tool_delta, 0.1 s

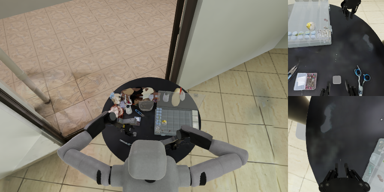R 189 1267 348, -19 98 -4, -24 0 97, 18. L -100 1258 464, 56 83 -7, -13 0 -99, 45. Camera 1327, -1 85 53, 100 1 0

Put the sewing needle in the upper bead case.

R501501509500500500499 L500500500500500500499
